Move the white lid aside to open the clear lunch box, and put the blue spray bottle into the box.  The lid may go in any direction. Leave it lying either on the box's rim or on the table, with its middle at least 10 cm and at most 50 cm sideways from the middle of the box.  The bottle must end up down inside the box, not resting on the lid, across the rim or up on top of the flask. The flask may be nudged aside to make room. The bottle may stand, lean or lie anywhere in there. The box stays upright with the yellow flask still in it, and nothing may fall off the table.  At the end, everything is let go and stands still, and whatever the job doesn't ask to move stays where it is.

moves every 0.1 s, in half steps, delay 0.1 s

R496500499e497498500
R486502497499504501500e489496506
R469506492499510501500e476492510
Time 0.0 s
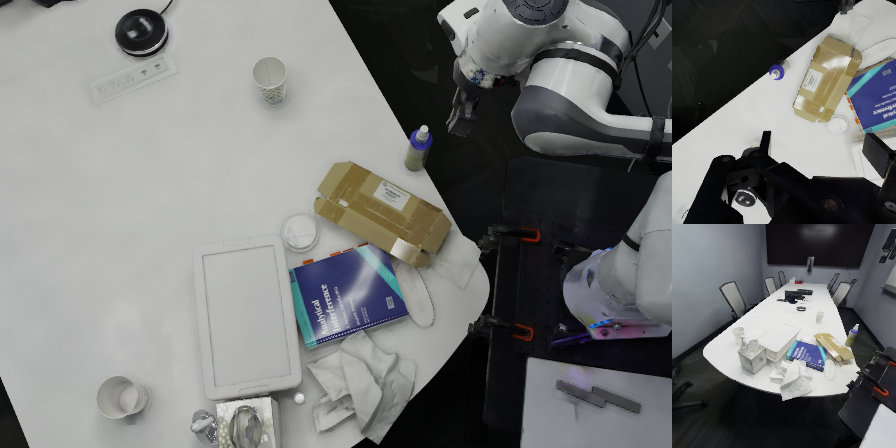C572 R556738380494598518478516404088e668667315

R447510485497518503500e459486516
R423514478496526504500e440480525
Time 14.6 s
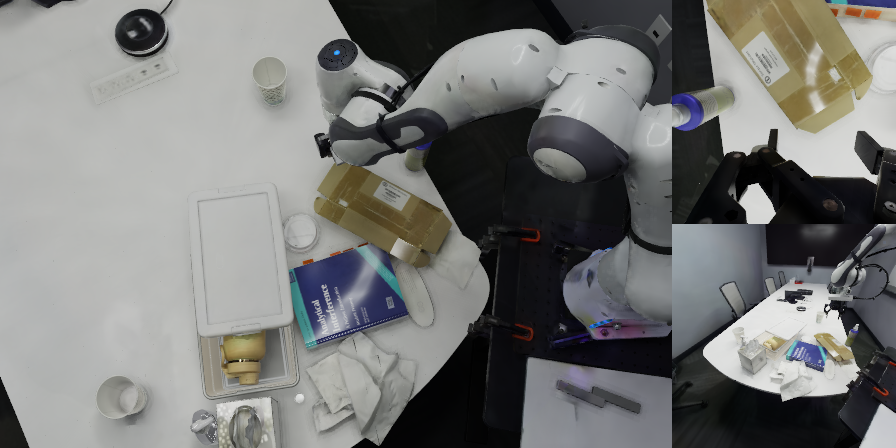C572 R520825398510599492408507462076e591686351

R672474550483476500500e591450521
R653474532484478502500e582456513
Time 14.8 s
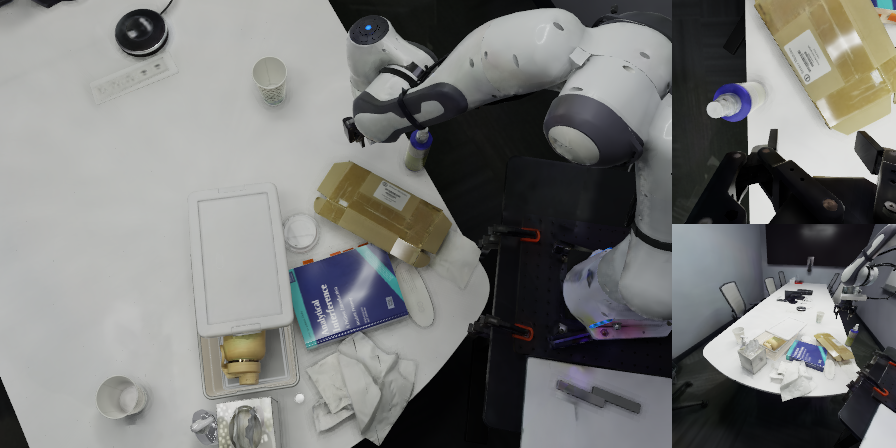C572 R534825406512599489410505456076e597684355

R628476518487480504500e571460505
R598478506490484504500e558466498
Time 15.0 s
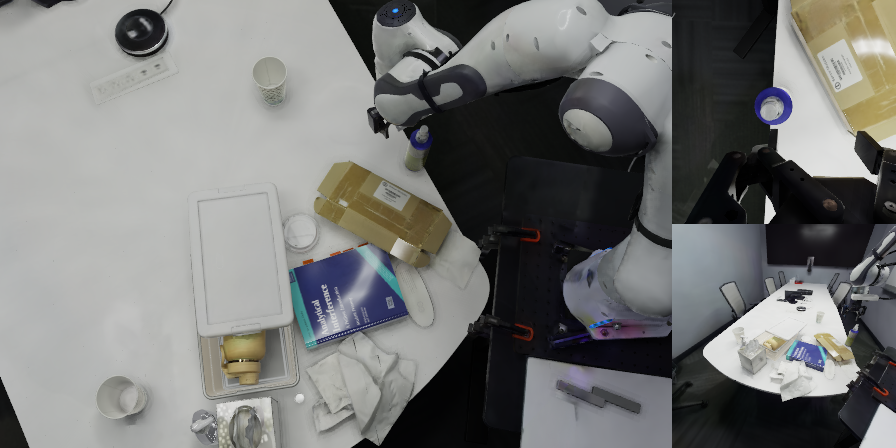C572 R546824410512598485413504452076e602681357

R565480493493488504500e542474494
R534482488494492503500e530480493
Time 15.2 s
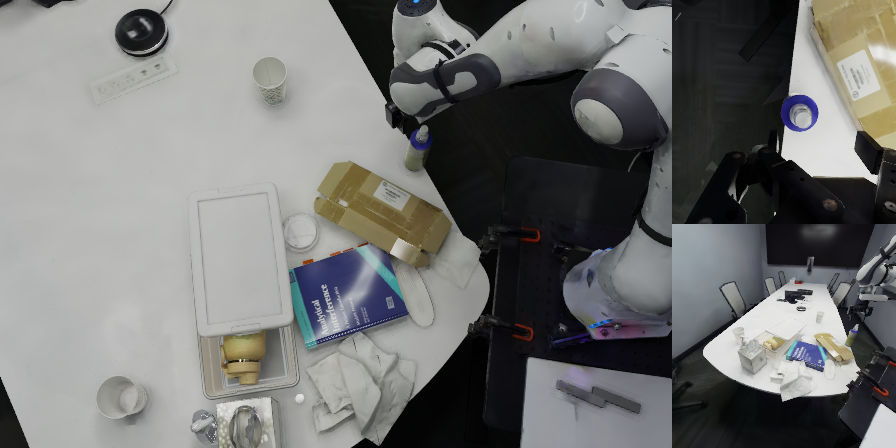C572 R554823412512598483414502449076e606680357

R513484484497496503500
R504486484
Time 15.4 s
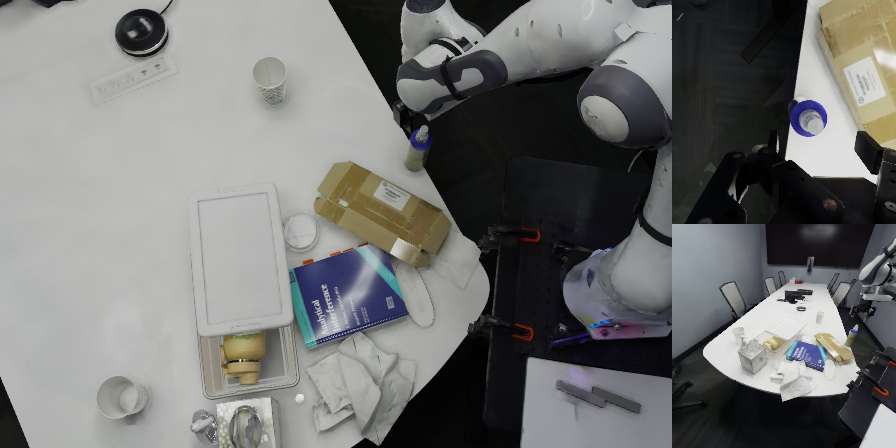C572 R556823412512598483415501447076e607679357

R503488486
R504488490
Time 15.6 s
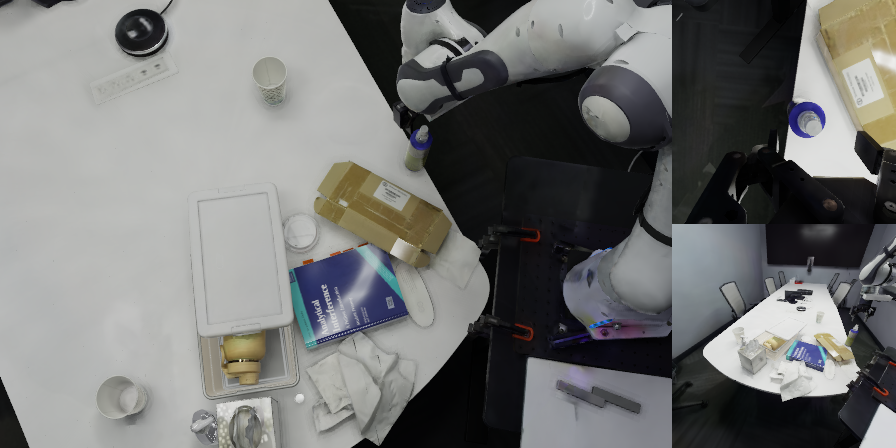C572 R556823411512598482415501447076e607679357

R506488491
R506490494
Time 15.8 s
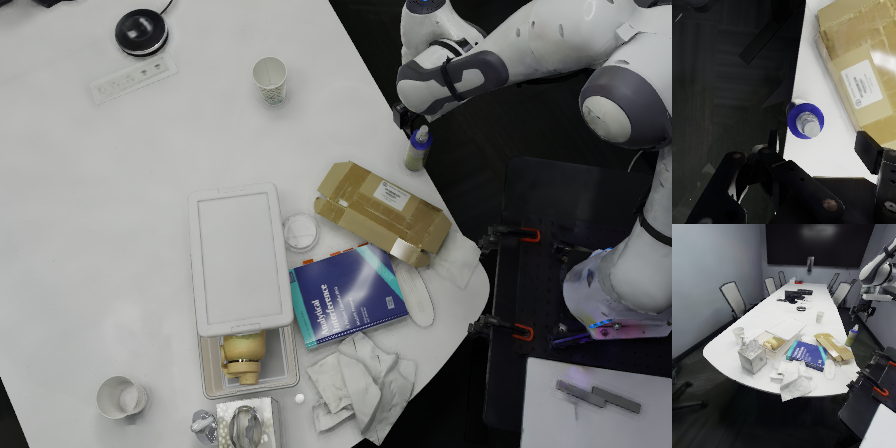C572 R556823411512598482415500447076e608678357

R506492497
R504496499
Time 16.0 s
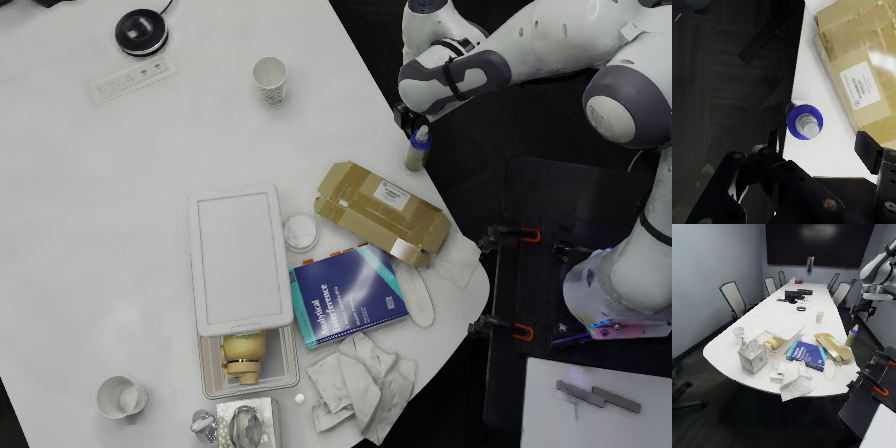C572 R556822410511598482415500447076e608678356

hold
hold
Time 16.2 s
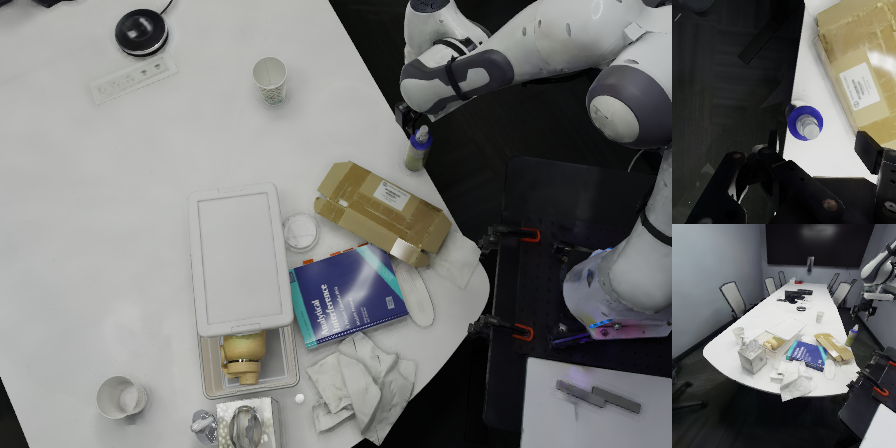C572 R557821410511598482415500447076e609677356

hold
R497502503
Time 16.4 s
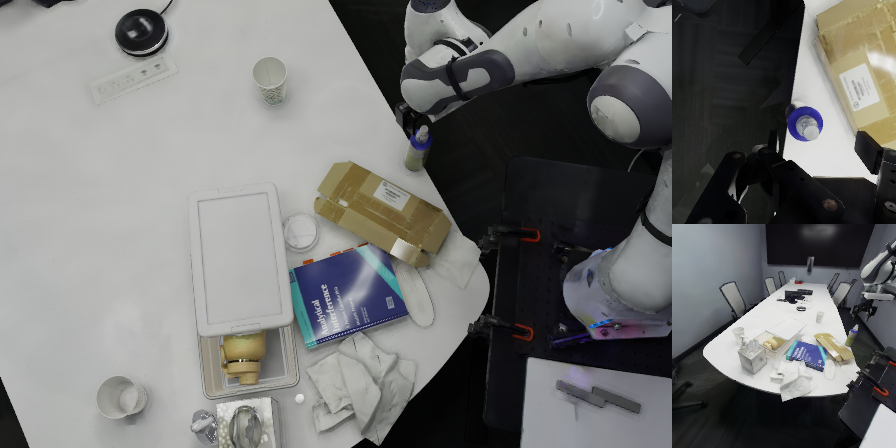C572 R557821410511598482415500447076e609677356

R497502503
R499502504
R499502504
R499502504
R499502504
R497532503
R497562503
R497576503
R497586503
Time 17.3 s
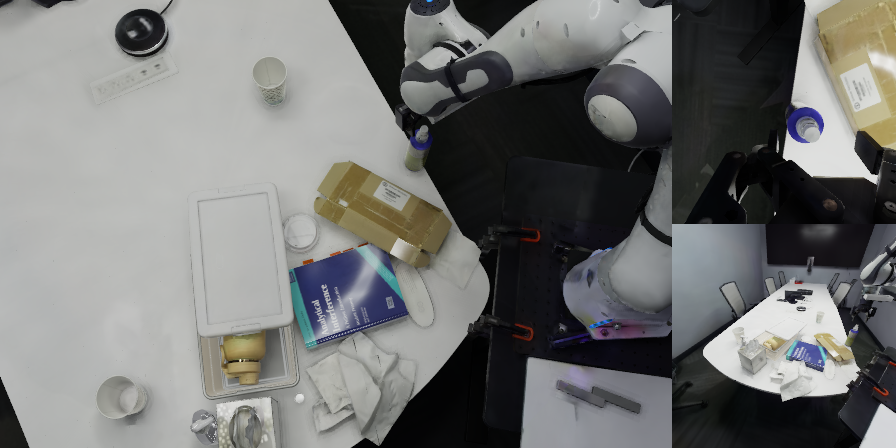C572 R557824409511598482415500447076e608678357

R496580504
R493570507
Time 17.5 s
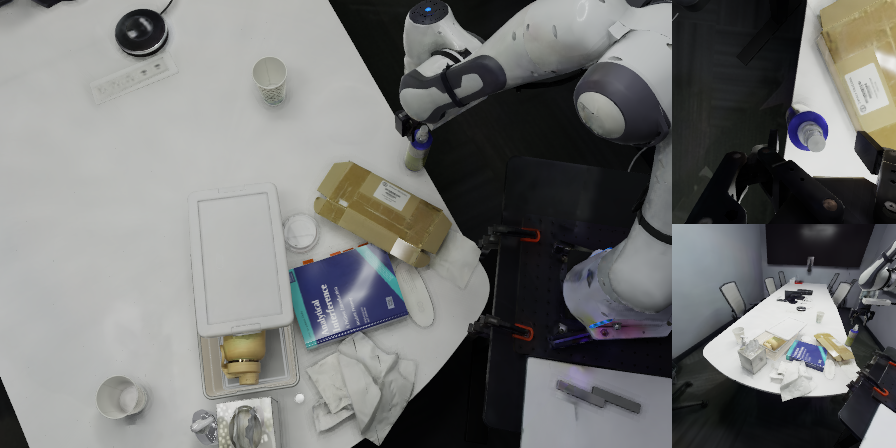C572 R557830409511598482415500447076e606681360

R490558510
R490546513
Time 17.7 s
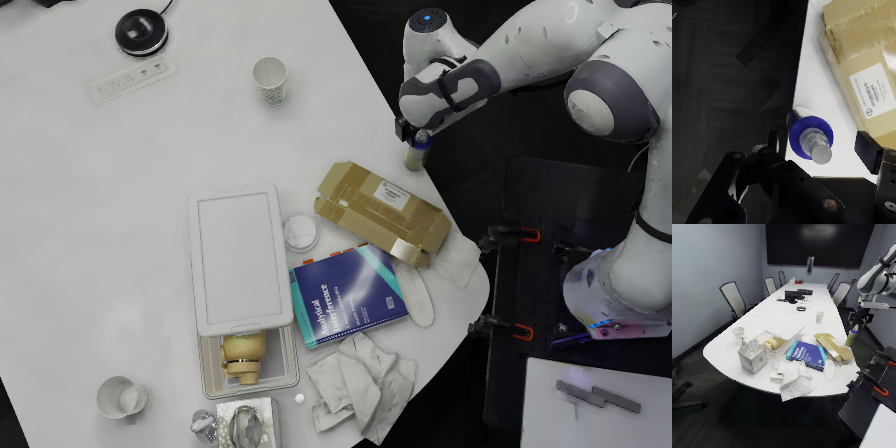C572 R558834408512598481415500447076e604683361

R489532514
R490528513501498501494
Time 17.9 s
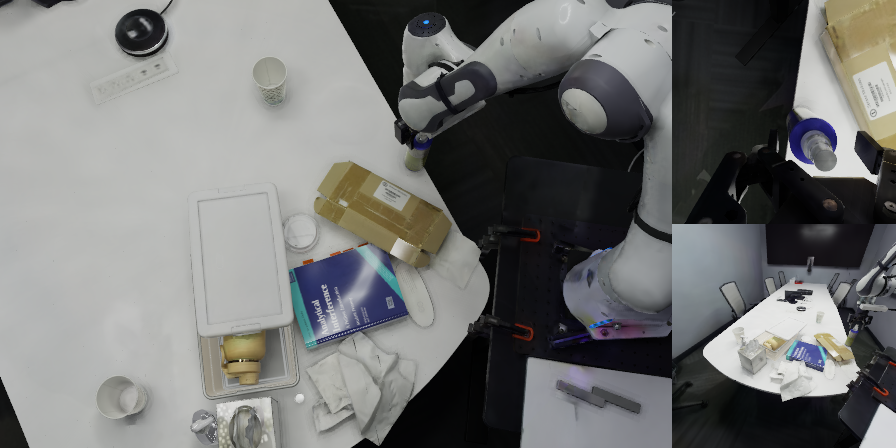C572 R558837408512598481415500447076e603685363

R490526513501498501494
R492528511
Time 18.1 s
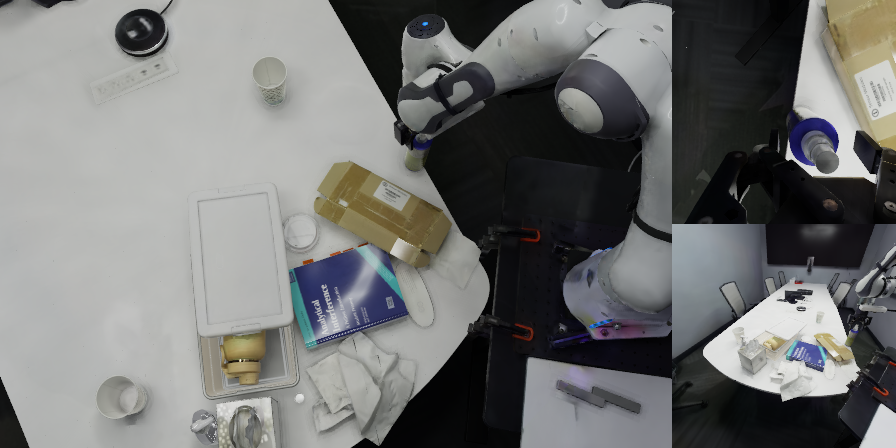C572 R557838409512598481415500447072e603685363

R492530511
R492532511
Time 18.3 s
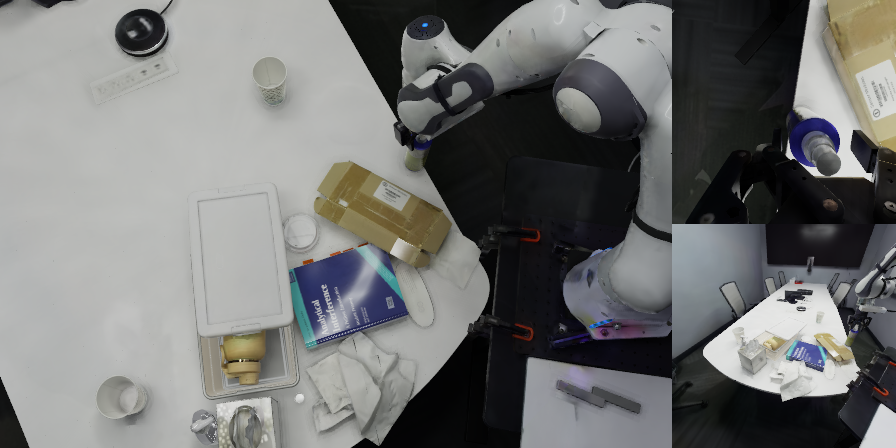C572 R557839409512598481416500446070e602686364

R492530511
R492524511
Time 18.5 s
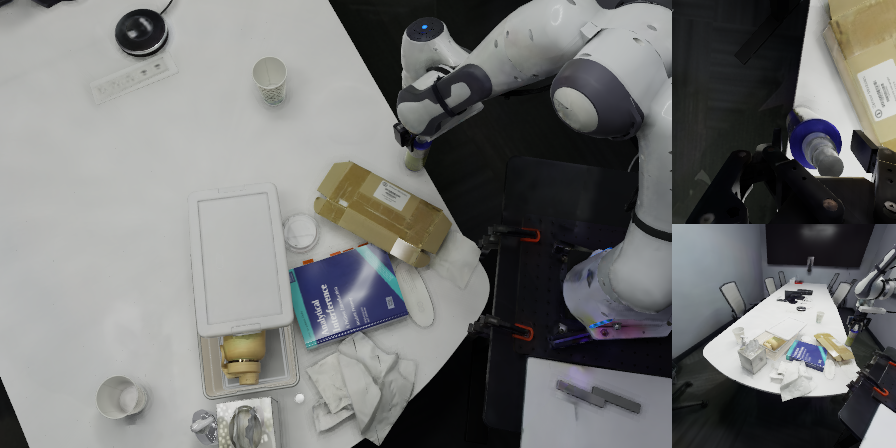C572 R557841409512598481416500446070e602687364

R492518511
R492514511
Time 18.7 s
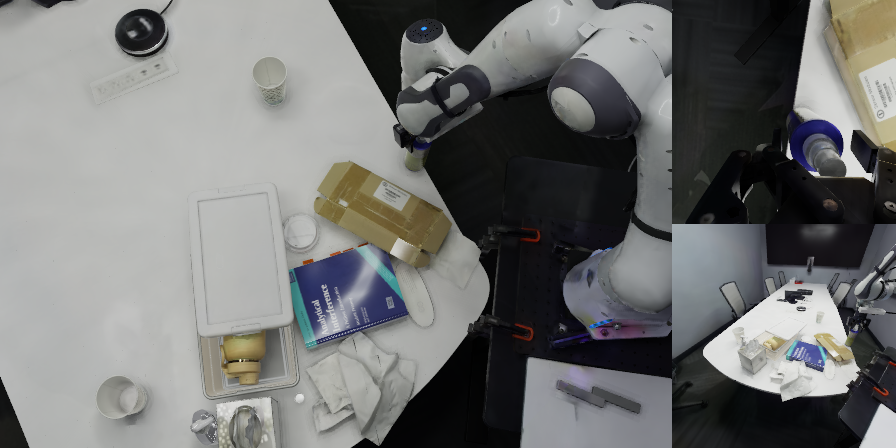C572 R557842409512598481416500446070e601688365

R493512510
R494510509
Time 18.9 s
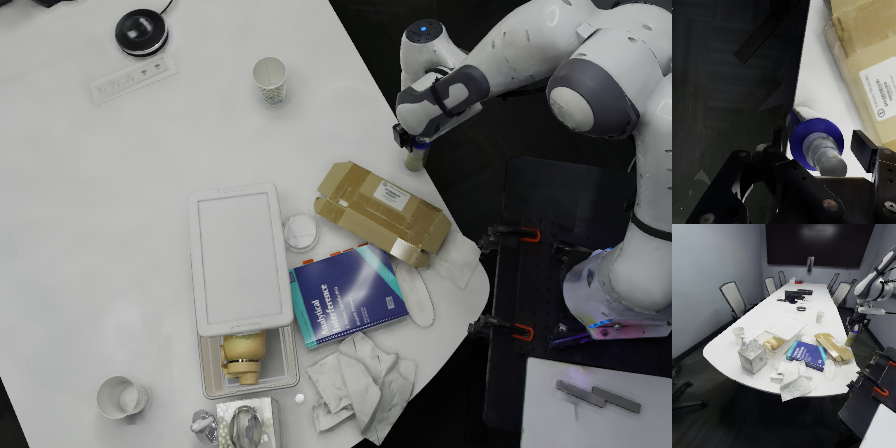C572 R557842409511598482416500446070e601688365

R497508506
R499504504
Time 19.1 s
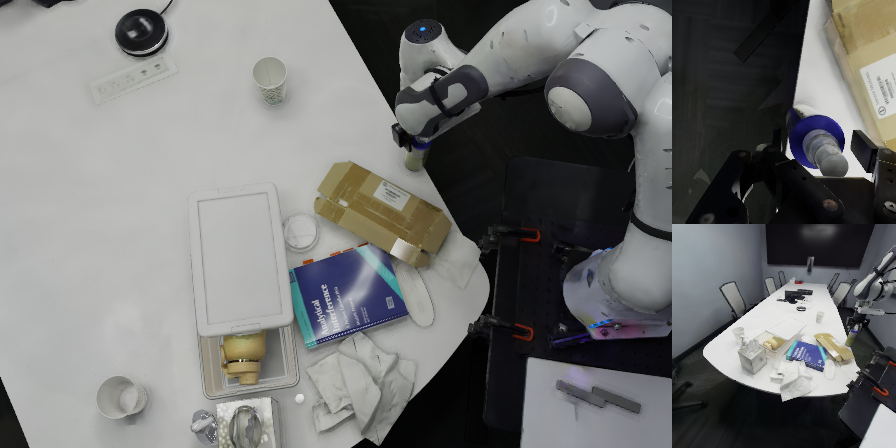C572 R556843410511598482416500446070e601689366

hold
hold
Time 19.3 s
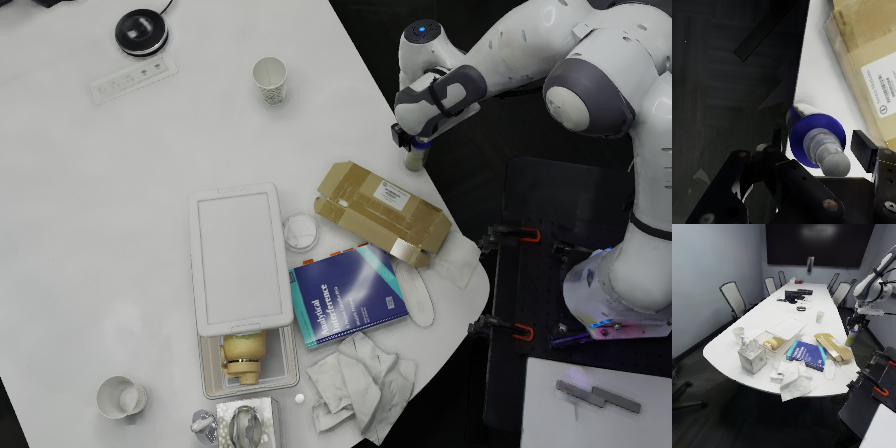C572 R556844410511598482416500446070e600689366

hold
hold
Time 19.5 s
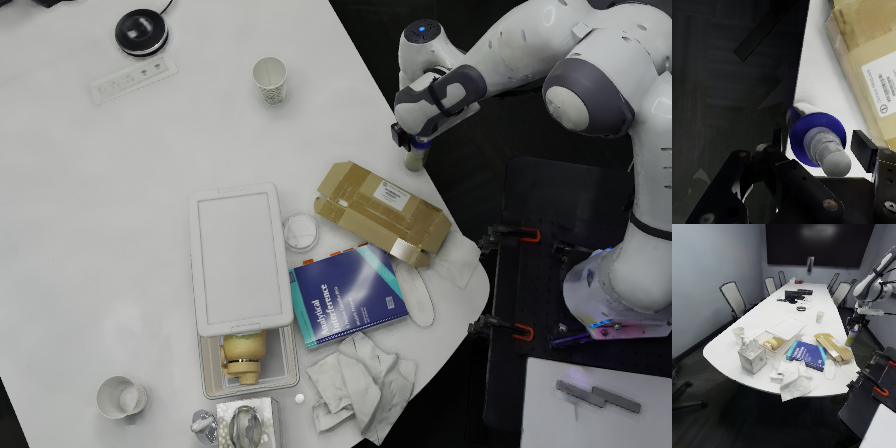C572 R556844410511598482416500446070e600689366

hold
R501498499500500500460
R501498499500500500460
